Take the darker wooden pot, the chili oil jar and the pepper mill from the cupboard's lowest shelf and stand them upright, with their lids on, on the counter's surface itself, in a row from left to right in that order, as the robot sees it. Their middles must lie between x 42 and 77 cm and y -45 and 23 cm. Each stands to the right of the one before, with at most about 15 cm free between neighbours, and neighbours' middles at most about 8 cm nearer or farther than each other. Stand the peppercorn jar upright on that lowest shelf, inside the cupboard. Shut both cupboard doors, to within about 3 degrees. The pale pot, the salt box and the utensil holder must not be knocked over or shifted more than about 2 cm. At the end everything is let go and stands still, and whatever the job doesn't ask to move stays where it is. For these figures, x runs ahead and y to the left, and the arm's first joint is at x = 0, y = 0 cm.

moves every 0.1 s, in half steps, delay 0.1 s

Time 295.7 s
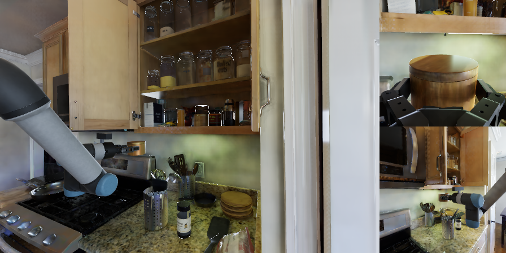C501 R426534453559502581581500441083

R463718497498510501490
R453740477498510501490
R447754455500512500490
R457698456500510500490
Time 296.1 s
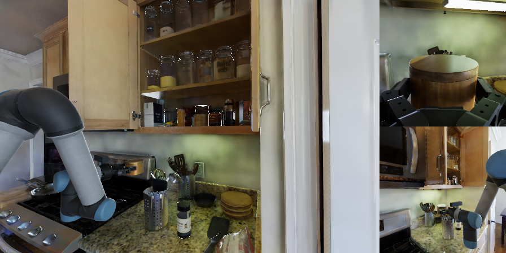C501 R422560454563503578578500437083

R453694440500510500490
R454684425500508500490
R452684412500508500490
R454676404500508500490
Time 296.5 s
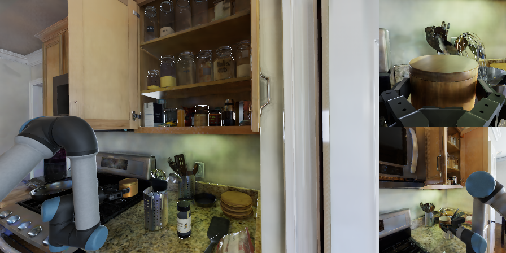C501 R416584447566503575575500434083

R461656402500508500490
R468626414500506500490
R477592432
R486560455
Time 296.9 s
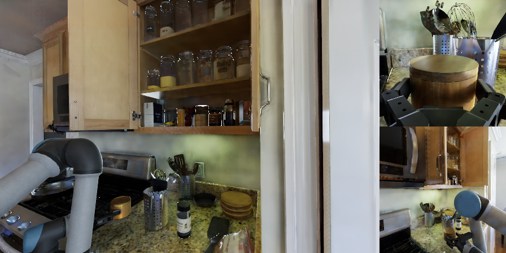C501 R411603435568502573573500432083

R491536475
R496522486
R499514494
R499510498
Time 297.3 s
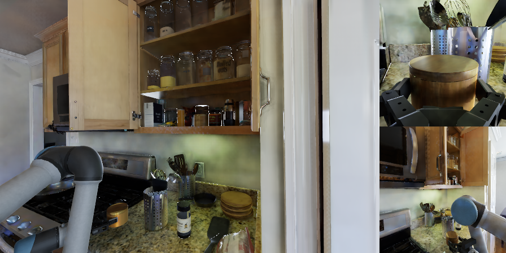C501 R410608431569502573573501431083

R500508500
R500506500
R500504500
hold
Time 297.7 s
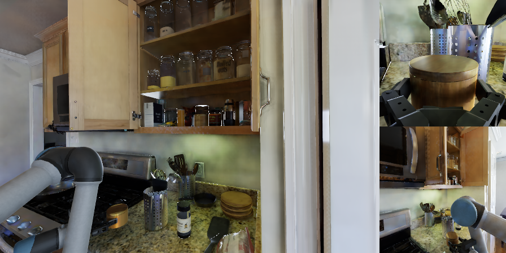C501 R410609431569502573573500431083

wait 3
R509504499
R517510497
R526516493500502500490
R532520492
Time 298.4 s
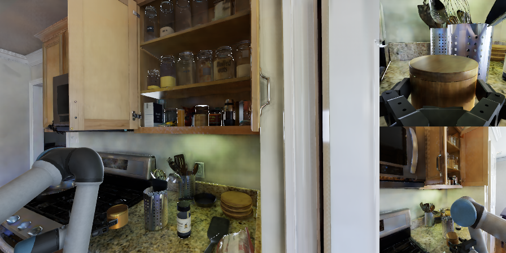C501 R410609431569502573573500431083

R537522491
R537524491
R539524490
R539524490
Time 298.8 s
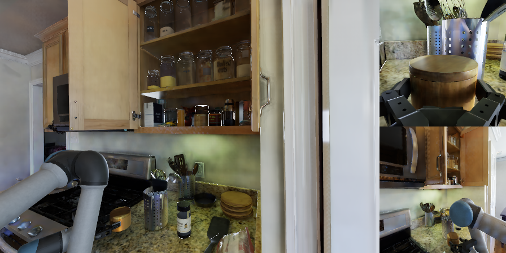C501 R414612430569503572572500431083

R539524490
R539524490
R539526490
R539526490
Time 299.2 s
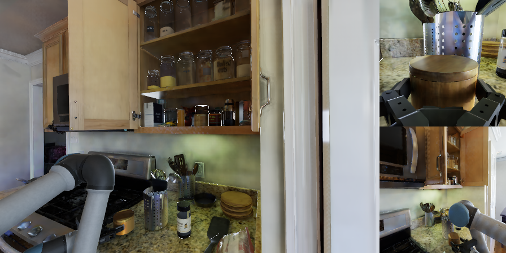C501 R419615429569503572572500431083

R539526490500502500490
R539524490
R537524491
R532526492
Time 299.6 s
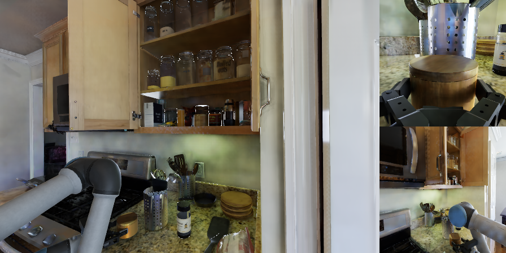C501 R424618428570503572572501430083

R525524494
R516522495
R510520496
R506516499
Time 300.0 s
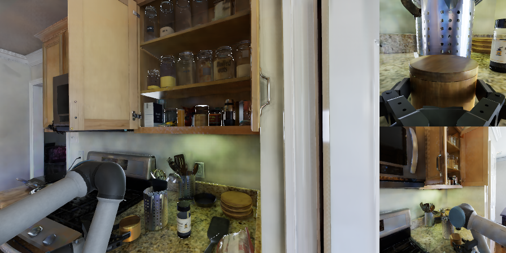C501 R427621427570503572572501430083

R503512501499500498514
R503508501
hold
hold
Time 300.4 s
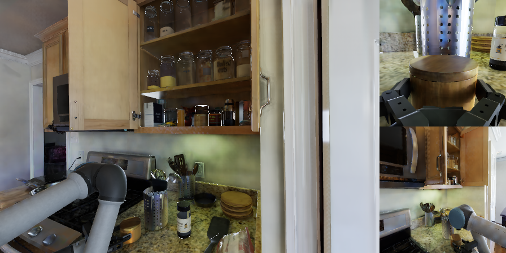C501 R427623427570503572572500430083

hold
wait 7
R494496494
R488492489
R488484484498500504500
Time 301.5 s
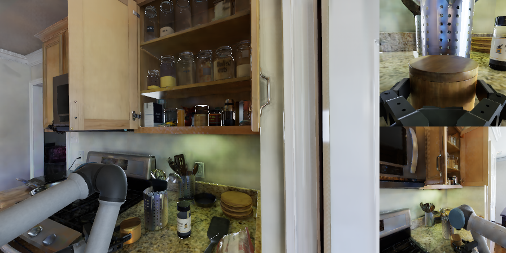C501 R427623427570502572572500430085

R488474481496500505500
R495466484494500506500
R500460488494500509500
R505456492494500509500
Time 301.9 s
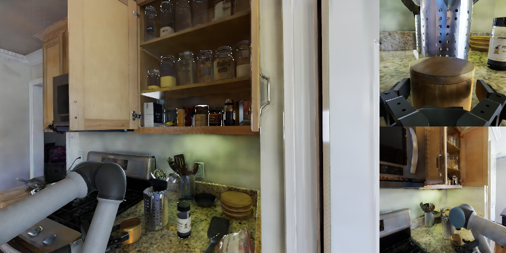C501 R426621425570505571572500430085

R507454493492500510500
R509452495492500510500
R509452495492500510500
R510452494491500508500
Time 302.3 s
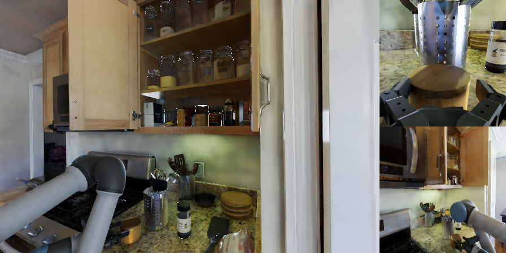C501 R427616424570510571572500430085

R510452494491500508500
R507464496494500506500
R505474497
R502482499
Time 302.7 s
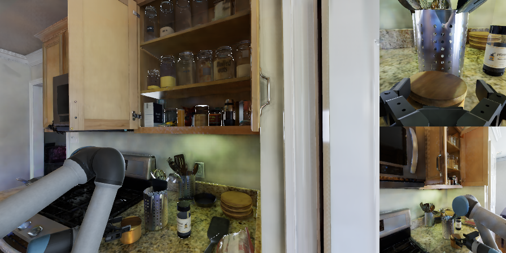C501 R428611423569515571572500430085

R502488499
R500492500
R500494500
R500494500
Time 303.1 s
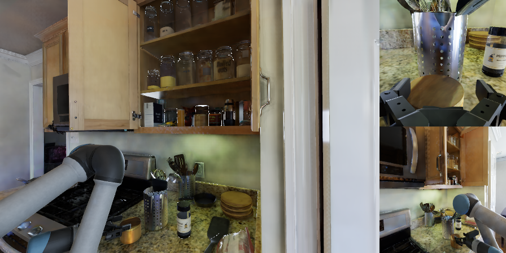C501 R428610423569516571572500430085

hold
hold
hold
hold
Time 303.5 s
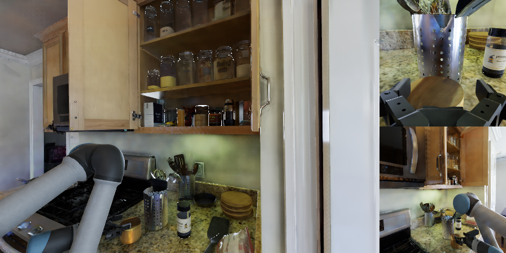C501 R428609423569516571572500430085

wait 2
R507502503
R524504509496500500500
R550504516489498502500
R582506522482496502500
R615506523479492504500
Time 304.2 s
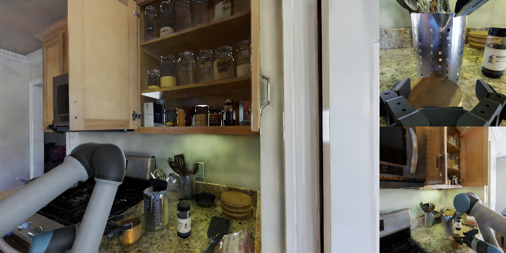C501 R431609424569517570572499430085

R644506517475490506500
R670506505475488509500
R686502489476488510500
R695496466478488514500
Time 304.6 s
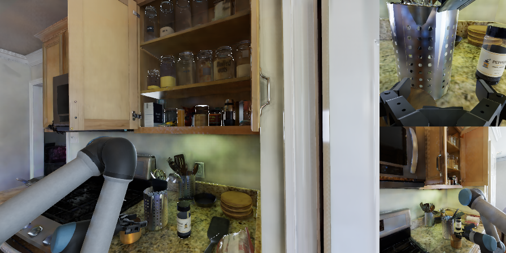C501 R447610426566525571574494433085

R694490446483486515500
R687482426489488516500
R672474413495488515500
R652468404500490514500
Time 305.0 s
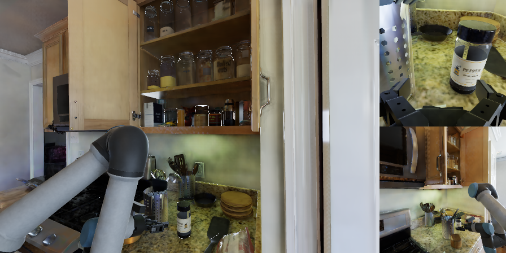C501 R470610421560535572578493438085

R627464405503490512500
R602466414506492510500
R572472434506494506500
R545480455505496504500
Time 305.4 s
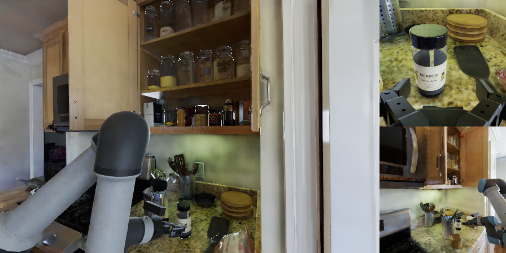C501 R487606410555538574581498441085

R525488473
R512494485
R506498494
hold
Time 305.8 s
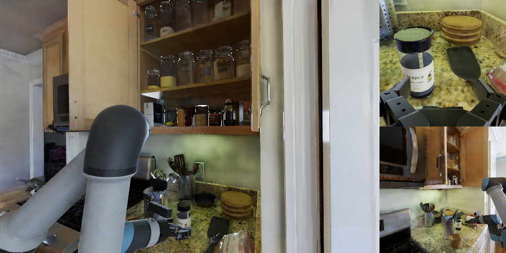C501 R491604406554537576581500442085

hold
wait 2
R500502512500490500500
R499504522500480500500
R500506531500468500500
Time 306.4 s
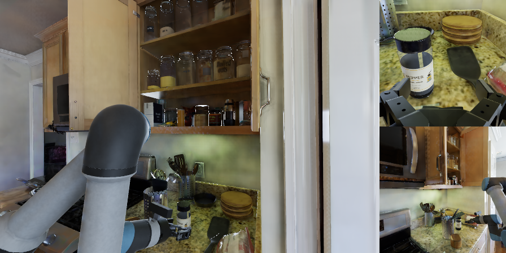C501 R491604406553538576582500443085

R500508538500460500500
R500508542500456500500
R501508544500454500500
R501508544502454499500
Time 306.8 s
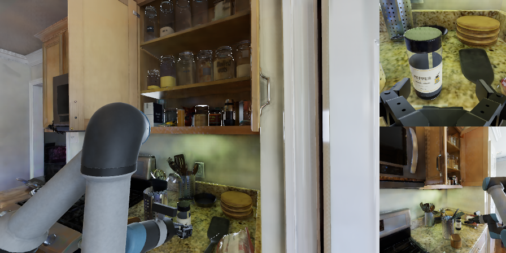C501 R491605410540538583590501456085

R501508544502454499500
R501508544502456499500
R501510544502458499500
R501510544500462500500
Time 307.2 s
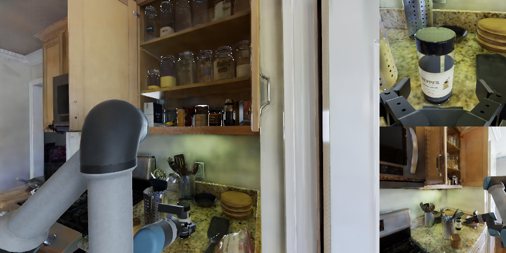C501 R491607416524538590597501474085

R502510546500466500500
R502512546500474500500
R502512546500482500500
R502514546502488499500
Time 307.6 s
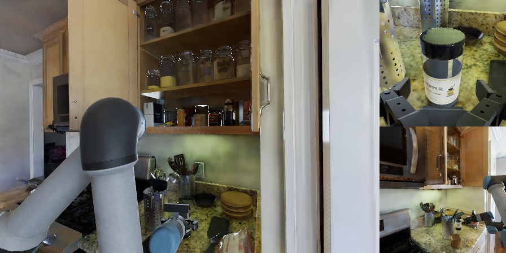C501 R491608421511538592599501488085

R501516544500494500500
R501520544
R500520542
R500518535
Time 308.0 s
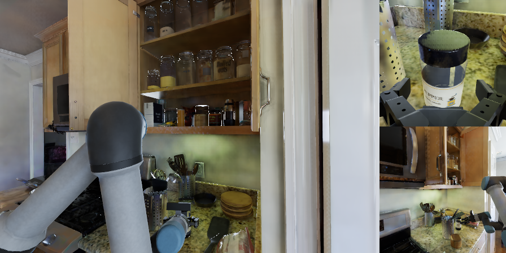C501 R491609426507537592600500492085

R501518532
R502516529
R501516528
R500516526
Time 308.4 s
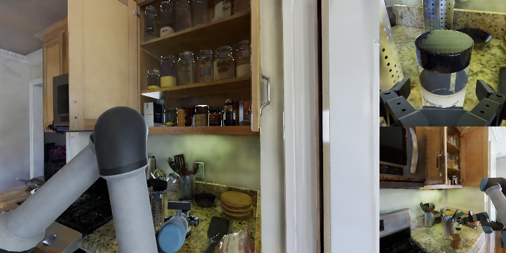C501 R492610430507537592600500492085

R500516526
R500514519
R500512514500500500460
R499510510500500500460
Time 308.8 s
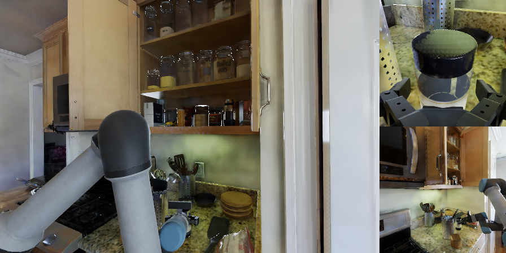C501 R492612433507537592600500492085

R499508506500500500460
R499508503
R499508503500500500460
R498506501500500500460
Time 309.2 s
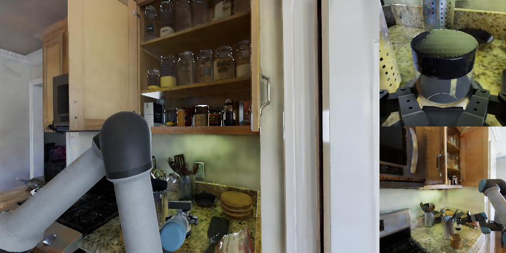C501 R492612433507537593600500492057

R498506501498500501460
R498506501498500501460
R498506501498500501460
R498506501
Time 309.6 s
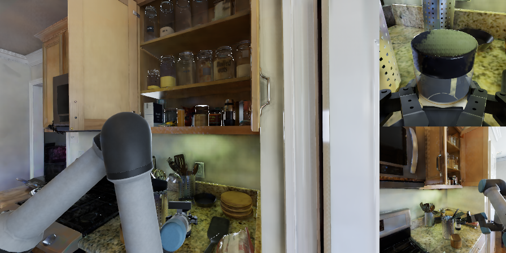C501 R492612434507537593600499492055

R498506501
R499506498
R499506498
R499498498
R499488498
R499476498
R499466498
R499464498
R499472498
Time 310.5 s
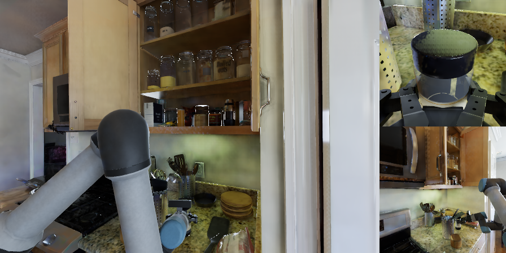C501 R492610434507537592600500492054

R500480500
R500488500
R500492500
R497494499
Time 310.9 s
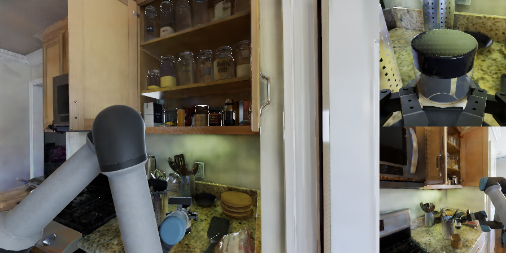C501 R492608434507538592600500492054

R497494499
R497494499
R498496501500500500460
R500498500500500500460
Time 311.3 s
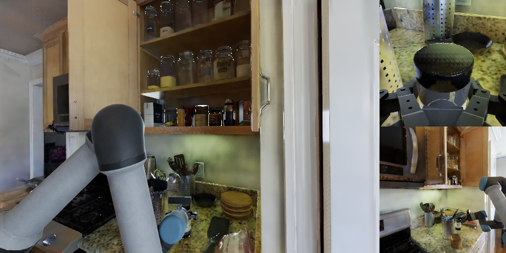C501 R492607433507538592600500492060

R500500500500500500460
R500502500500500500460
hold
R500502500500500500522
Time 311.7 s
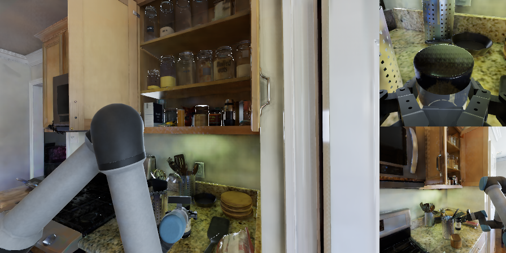C501 R492607434507538592600500492057

R500502500501500502527
R500502500501500502528
R500502500501500502528
R500502500500500500523
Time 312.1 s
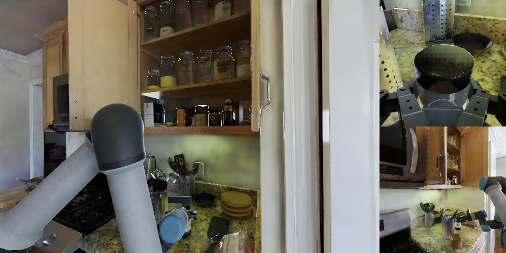C501 R492607434507537592600500492067

R500504500500500500508
hold
hold
hold
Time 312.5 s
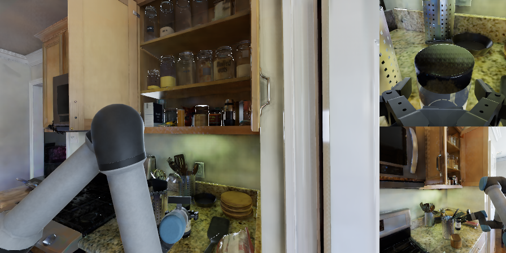C501 R492607434507537592600500492082

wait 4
R502504499
R501508502
R501512502
R501516502
R501514502
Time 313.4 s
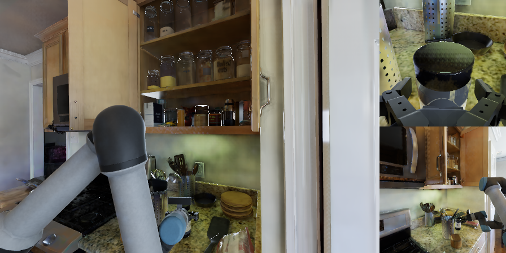C501 R492608434507537592600500492082

R499514503
R499512503
R498512501
R498512501
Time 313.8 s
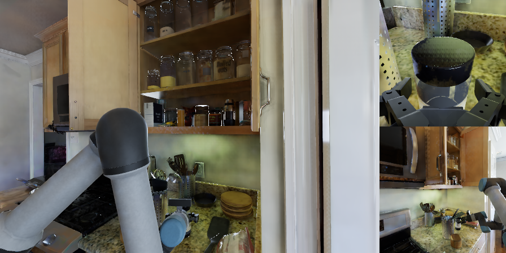C501 R492610434507537592600500492082

R498510501
R498510501
R499508503
R499508503
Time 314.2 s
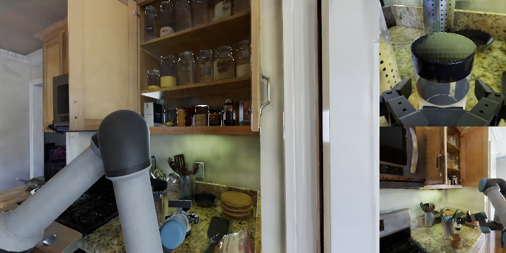C501 R492611434507537592600500492082

R499508503
R499508503
R498508501
R498508501
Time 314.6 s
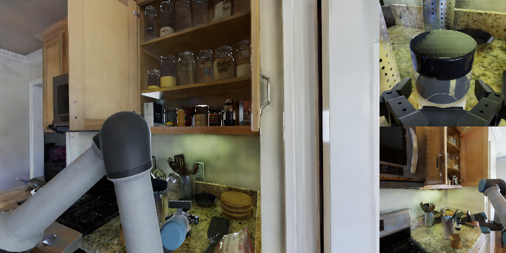C501 R492612434507537592600500492082

R498508501
R498508501
R498508501
R499508503
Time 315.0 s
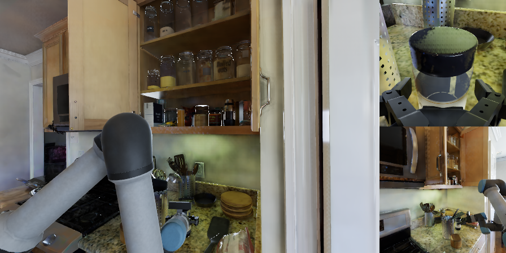C501 R492613434507537592600500492082

R499506503500500500460
R498504501500500500460
R498502501500500500460
hold
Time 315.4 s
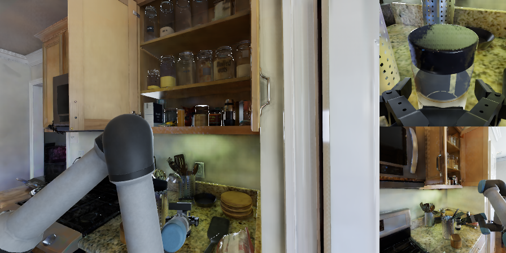C501 R492613434507537592600500492076

R498500501498500501460
R498500501499500503460
R498502501499500503460
R498500501501500502460
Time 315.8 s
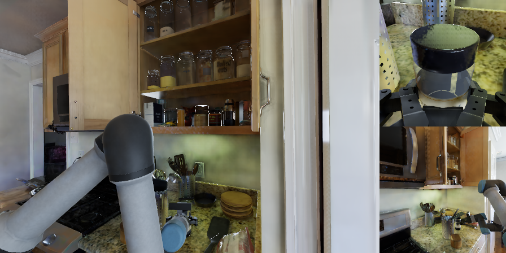C501 R492613434507537592600500492054

R498500501500500500460
hold
hold
hold
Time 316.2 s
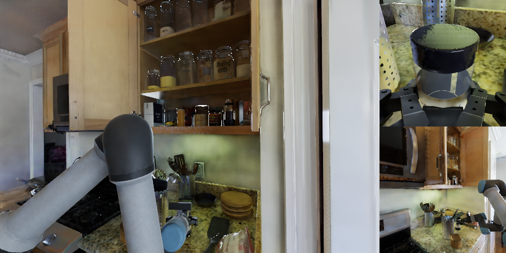C501 R492613434507537592600500492054

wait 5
R499492498
R499484498
R500472500
R500460500
R501460502
R503466501
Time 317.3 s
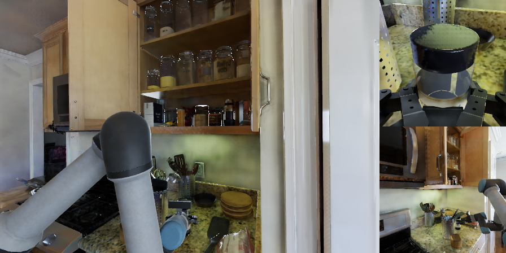C501 R492612434507538592600500492054

R503474501
R502482499
R502486499
R502488499
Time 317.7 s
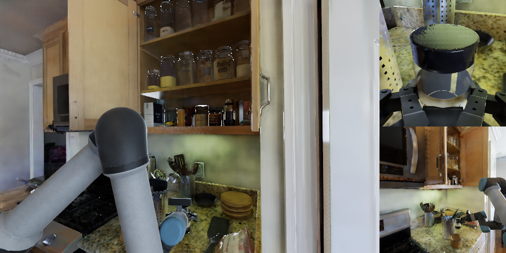C501 R492609434507538592600500492054

R503490501
R503492501
R502496499
hold
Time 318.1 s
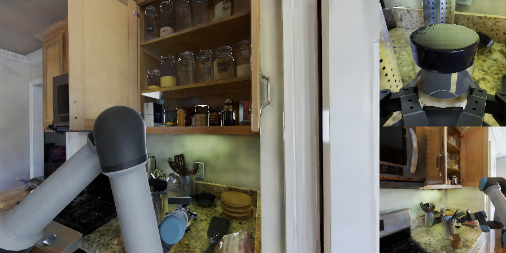C501 R492608434507538592600500492054

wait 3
R504496502
R515476509
R534446517498502501490
R554406526
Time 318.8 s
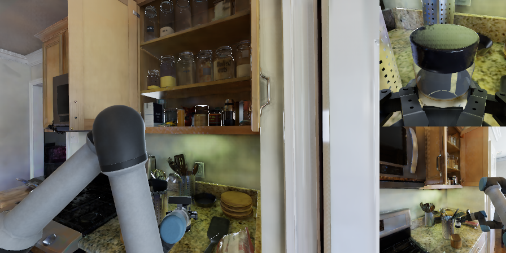C501 R493606435507537592600500492054

R572360536498506501490
R580314542498506501490
R581268547498508501490
R561308538500506500490
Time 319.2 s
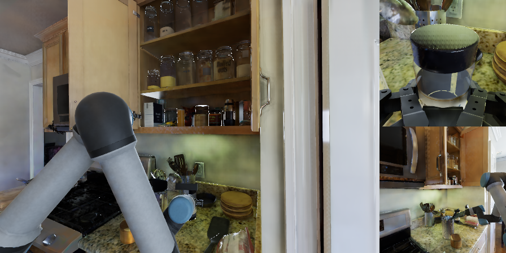C501 R500592438509538592600500490054

R550274535500508500490
R534242533499508498490
R523290526500506500490
R508252521500508500490
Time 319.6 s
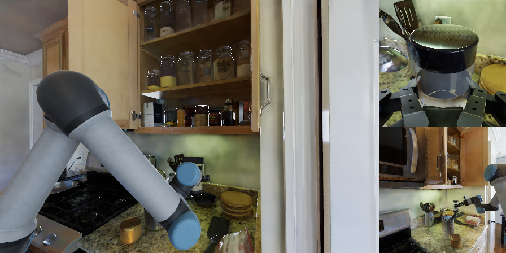C501 R507565442512538592599500487054

R486224516500508500490
R483274511500508500490
R463246504500508500490
R441234496500508500490
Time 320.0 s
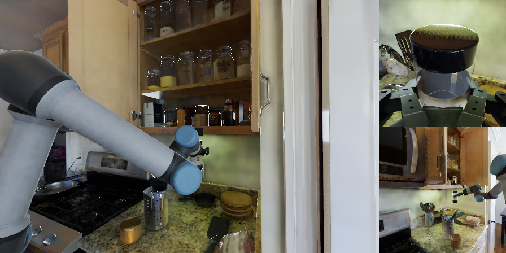C501 R508536444515538591599500484054

R447288495500506500490
R431276487500506500490
R417282481502506499490
R410288476502506499490
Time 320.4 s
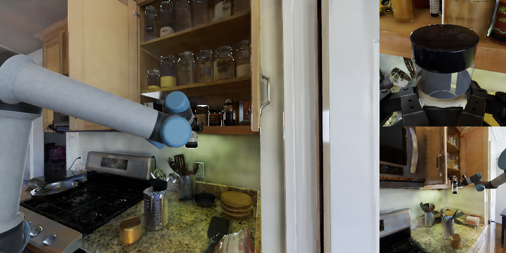C501 R501508444517538591598500481054

R410310476502506499490
R425352478
R448402485
R469442491
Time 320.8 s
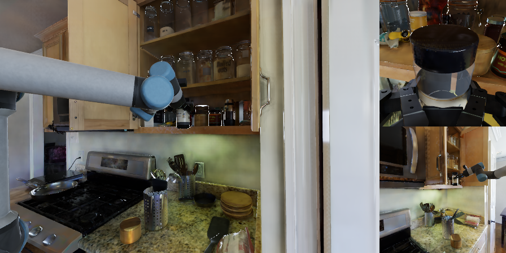C501 R491485441519538591598500479054

R483470496
R490484499
R496492500
hold
